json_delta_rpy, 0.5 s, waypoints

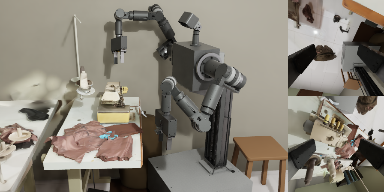R 420 -268 357, 11 31 -94, -20 94 29, 86. L 379 415 87, 1 1 -100, 2 -100 -1, 86. Camera 950 1679 845, -32 -88 -34, -94 34 0

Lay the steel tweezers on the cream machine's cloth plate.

{"right": {"position": {"x": 12.3, "y": 184.5, "z": -74.7}, "rotation": {"roll": 27.2, "pitch": -10.3, "yaw": -11.0}}, "left": {"position": {"x": 0.1, "y": -0.1, "z": 0.2}, "rotation": {"roll": 0.0, "pitch": -0.1, "yaw": 0.0}}}
